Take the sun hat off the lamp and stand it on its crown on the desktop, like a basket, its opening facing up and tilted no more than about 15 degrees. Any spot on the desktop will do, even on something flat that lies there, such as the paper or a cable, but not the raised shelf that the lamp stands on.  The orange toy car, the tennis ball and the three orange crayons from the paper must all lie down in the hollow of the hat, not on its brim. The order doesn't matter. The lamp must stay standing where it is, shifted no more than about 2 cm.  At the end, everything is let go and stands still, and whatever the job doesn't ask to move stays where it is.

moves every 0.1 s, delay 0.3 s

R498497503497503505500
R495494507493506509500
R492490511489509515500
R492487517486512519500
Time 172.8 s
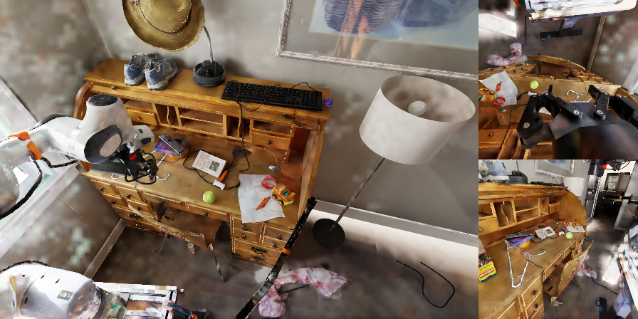C549 R412670377496600503401496516085e378585263

R492486521484513521500
R492485523483513521500
R492486524482513521500
R492485525481513521500
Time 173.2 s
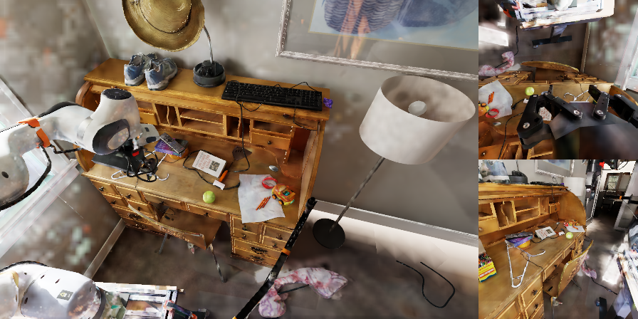C549 R409668378480598495405482526085e380584271

R493484525481512521500
R494484525481512521500
R495483525481512521500
R496483524482512521500
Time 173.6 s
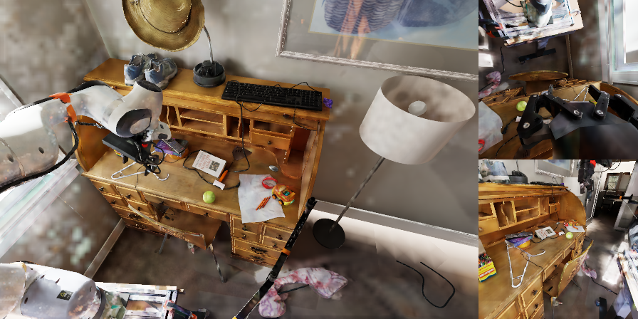C549 R405665383458589483415468542085e384584288

R498483524482511521500
R499482524482511521500
R500481524481511521500
R501481524481510521500
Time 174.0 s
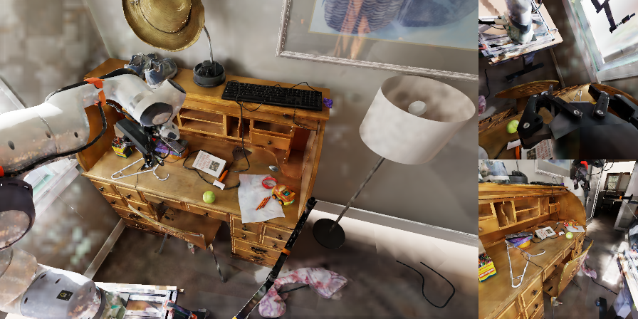C549 R402661389438574475428460557085e389587305

R502481524481510521500
R503481524481509521500
R504480524481509521500
R505480524481508521500
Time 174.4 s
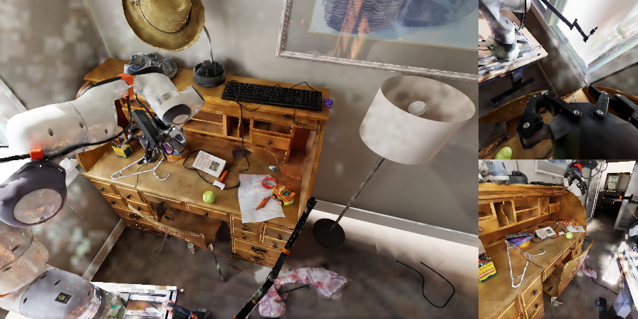C549 R400656395421554472445457571085e395593318

R506479524481507521500
R507479524481507521500
R508479524481506522500
R509478524481506522500
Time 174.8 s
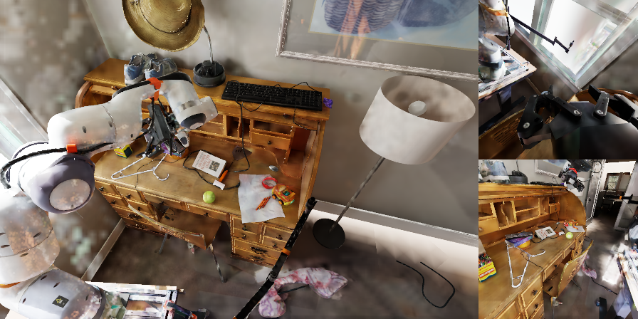C549 R400652401409530473462460583085e401601329

R510478524481505522500
R511477524482504522500
R512476525482503522500
R513476525482503523500
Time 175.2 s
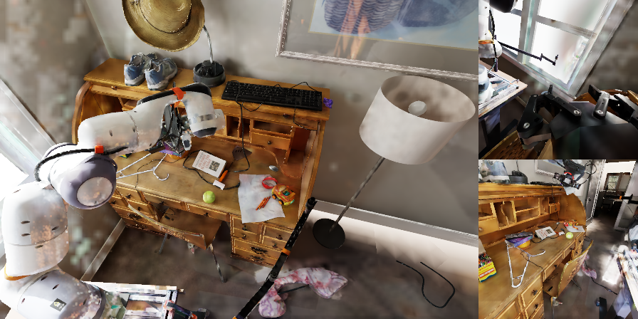C549 R401646409403504478478469593085e408609335

R514476526482503523500
R515476525482502523500
R516476525482502524500
R516475525481501524500
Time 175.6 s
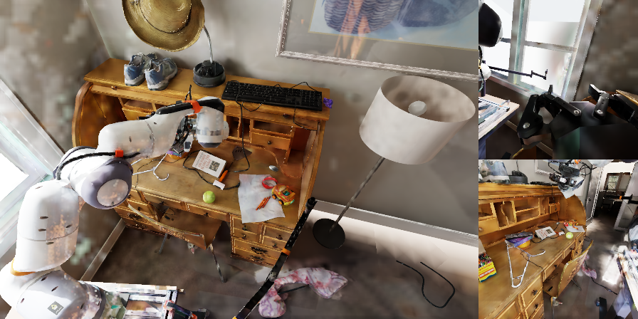C549 R403641417403479486489482598085e412615338

R517476526481502525500
R517476529481502524500
R518477532481503524500
R518477533480503524500
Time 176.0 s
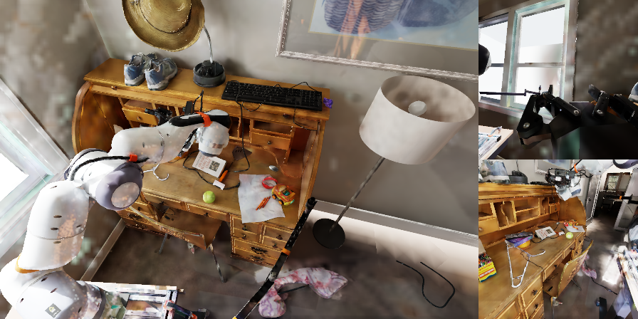C549 R408634427412453495494499600085e416620340

R519477534480502524500
R520477534480502524500
R520477535480502524500
R520477535480502524500
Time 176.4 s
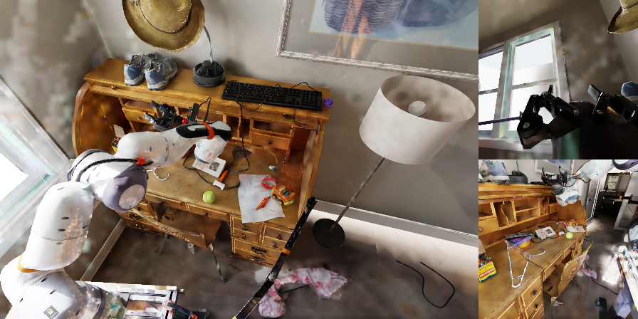C549 R412629435423436505496513599085e417621340

R520477534479501524500
R520476533479501524500
R520476533479501524500
R520476532479501524500
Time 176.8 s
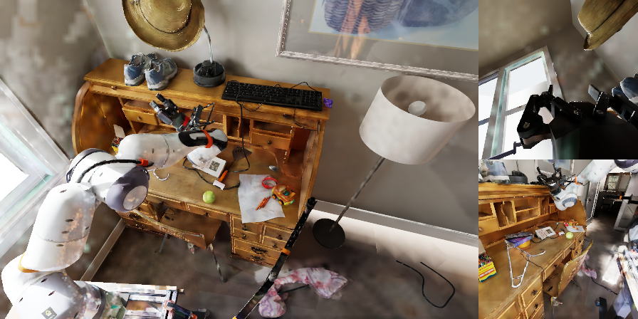C549 R417624447440422519492529595085e417620340

R514482521484501517500
R512483518485500516500
R513485517486500515500
R514486517486500515500
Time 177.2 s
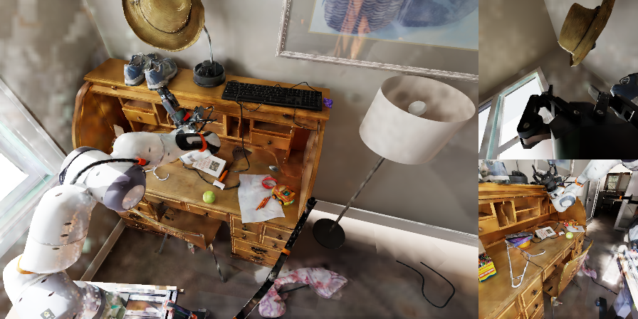C549 R423618457458415533485542590085e415617338

R509489511489500511500
R508490509490500510500
R508491508491500509500
R508492508491500509500
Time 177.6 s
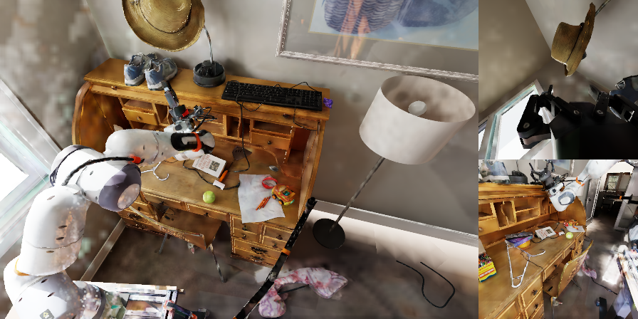C549 R426615463469414542480549585085e414614336

R507492507492500508500
R506492506492500508500
R506492505493500508500
R506493505493500507500
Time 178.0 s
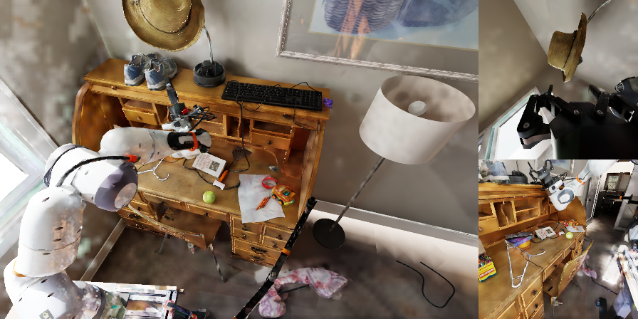C549 R428614466475415547476552582085e412612335

R505494503494500506500
R504495501495500504500
R503496499496500503500e501491489
R503496498496500502500e501491489
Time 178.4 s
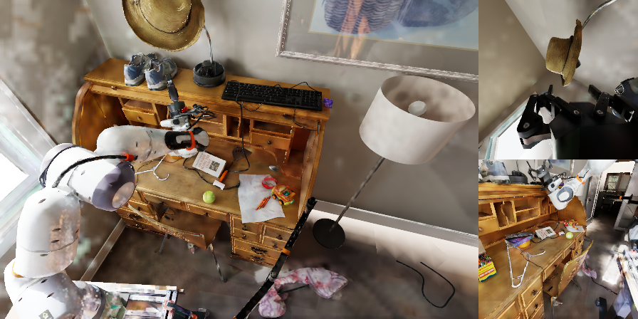C549 R429613469480416550473554580085e412610334

R502497498496500502500
R501498498497500501500
R499498498
R498498498
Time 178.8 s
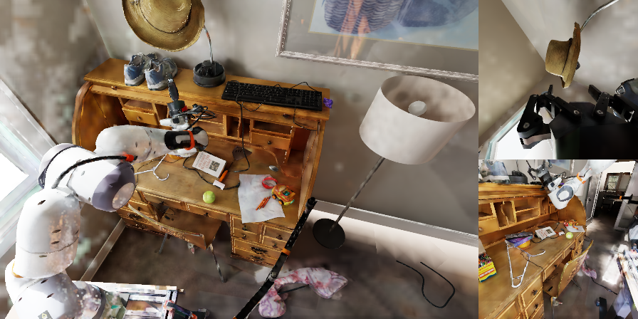C549 R430612469482416551472554579085e412610333

R499498499
R499499499
hold
hold
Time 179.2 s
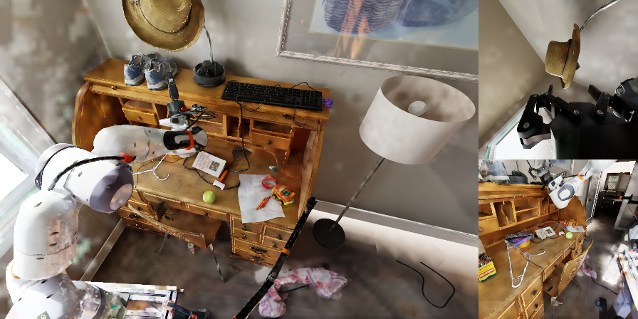C549 R430612468483417553472556578085e412608332

hold
hold
hold
R503494512497500504500
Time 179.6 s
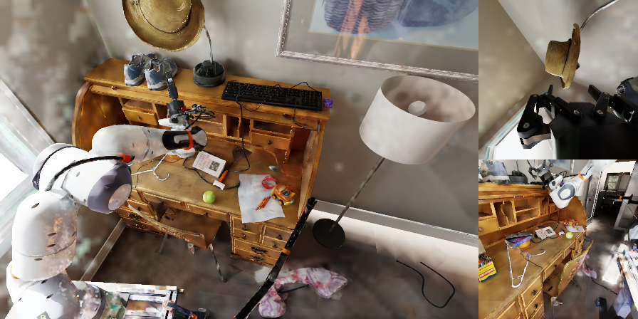C549 R430611468483417553471556578085e411608331

R505488524493500508500
R508477539490501513500
R509467548488501516500
R506460549491501514500e497503505
R504457547494500510500e502510510
R505461540498500507500
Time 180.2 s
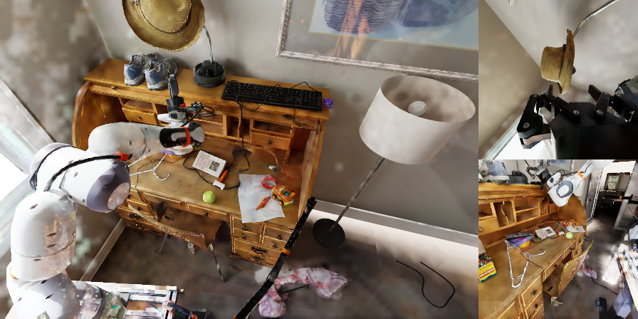C549 R432608477491422561466560572085e410607331

R511466535500501505500
R514479528502501504500
R513488523502501503500
R509497517502501502460e513521515
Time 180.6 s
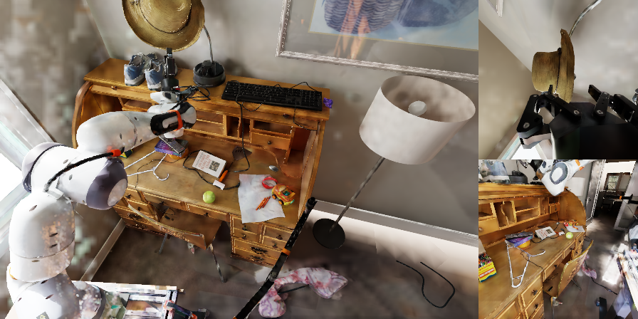C549 R429595488496426567461563567085e409607332

R506501513502501502460e511518512
R505501510502501501460
R506502507502502499460
R505501506502502498460
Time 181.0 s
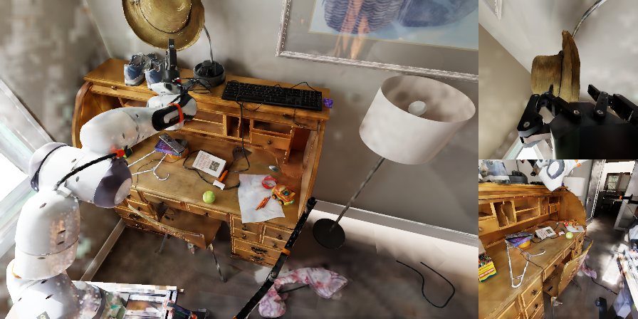C549 R431592492498426567459562567073e410609334

R504501506502502498460
R503501505501501498460
R502502504501501499464
R501501502500501499474
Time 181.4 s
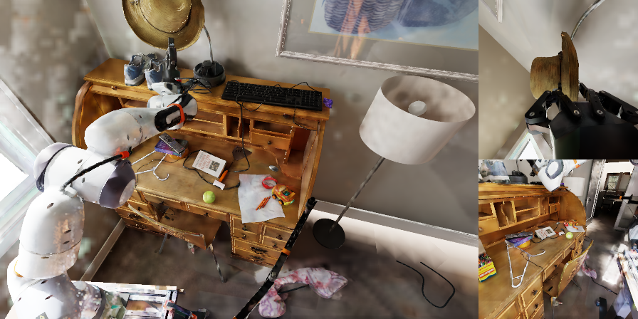C549 R432592492498425566459561568036e411611335

R500500501500500500477
R500500500500500500478
R500500499500500500478
hold
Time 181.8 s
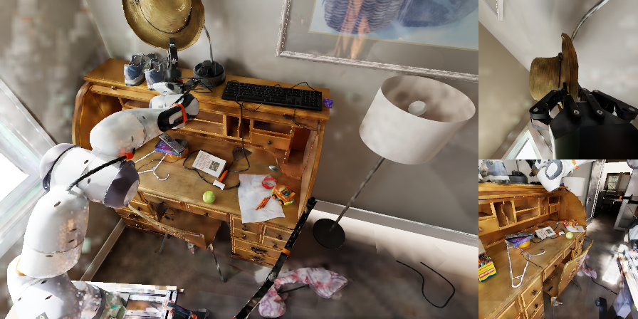C549 R432592494498425566461561569022e412612336

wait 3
R503491493
R507483487
R513473476
R517465467
R518460458e498466461
R517461453e495463455
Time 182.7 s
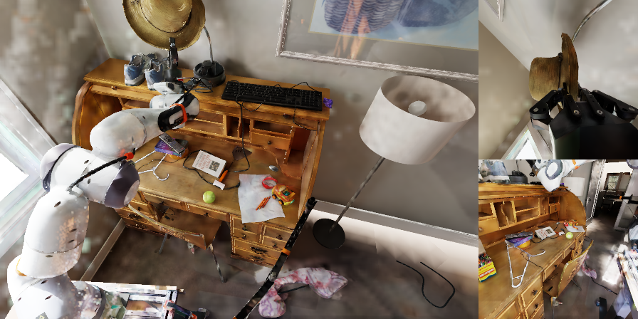C549 R434590492498424565462561570022e412611334

R515463451
R512467451497499499490
R505476457498501496490
R500484464499502494490
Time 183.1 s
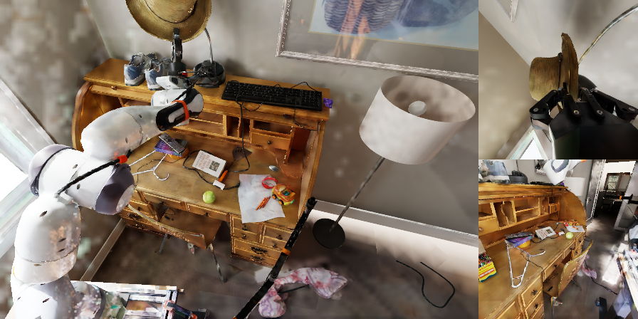C549 R444576480500422563462559572022e412604326

R495490471500503493490
R494494475501502494490
R494495478502502494490e495490484
R494496480503502494490e498492486
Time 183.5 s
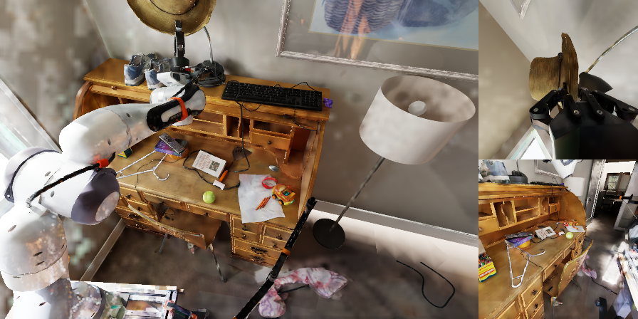C549 R447570472498423564467561572022e410599319

R493496481503502493490
R492496482503503492490
R491496483504503492490
R491495482504503492490
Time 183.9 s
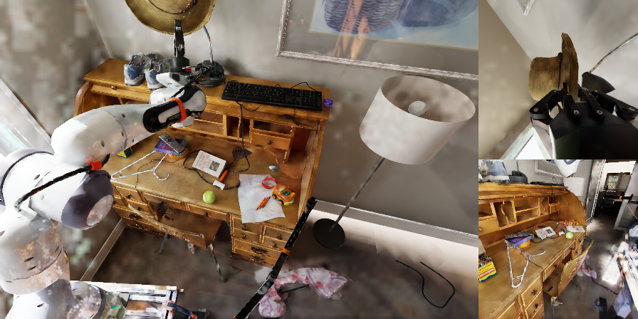C549 R448568468497422563473561574022e410597316

R490496485503502493490
R490497487502501495490
R490498489501500496490
R490498490501499497490
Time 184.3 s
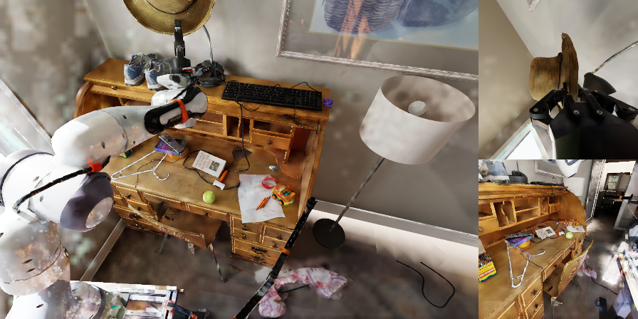C549 R449567466495421561478560577022e410597315

R490499490
R491499491
R492499492
R494499494
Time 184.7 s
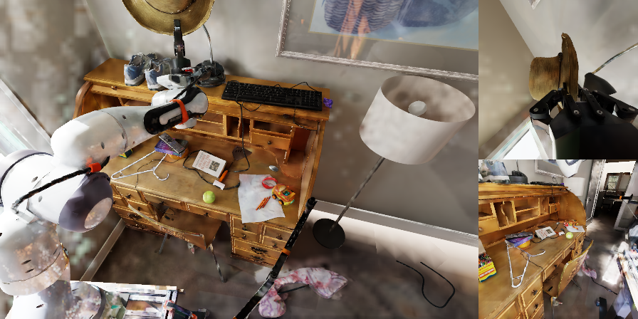C549 R448567465494420560479560577022e410596315

R497499497
hold
hold
hold
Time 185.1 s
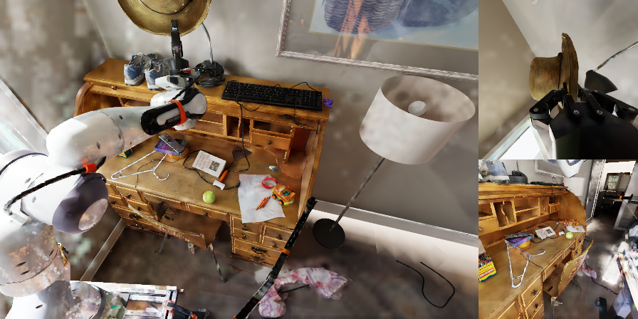C549 R446567463492420560480560577022e409596314

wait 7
R500506496502503495490
R499513491504506490490
R497522486506509483490
R496529482507512479490
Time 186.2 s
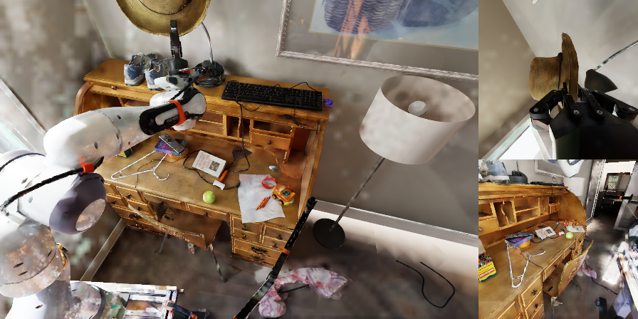C549 R446567463491420560480560577022e409595313

R495534481508513477490
R493536480509514477490
R491537481509514476490
R490538482510514476490
